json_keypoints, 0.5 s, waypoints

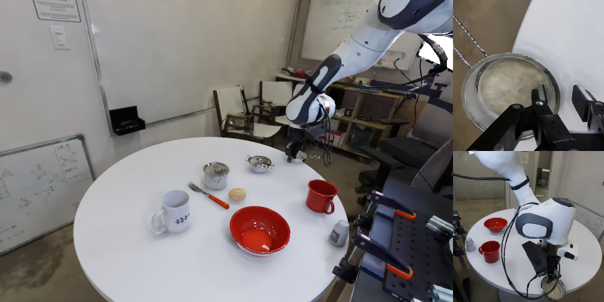R 543 -363 21, -2 -2 -100, 7 100 -2, 35. Camera 231 523 510, 55 -70 -47, -77 -64 6
{"arm": {"points": [544.9, -360.5, 141.4, 540.8, -390.6, 22.1, 544.4, -335.9, 20.8]}}

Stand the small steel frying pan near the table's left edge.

{"arm": {"points": [545.4, -361.4, 139.1, 543.0, -392.8, 20.2, 546.4, -339.0, 18.2]}}
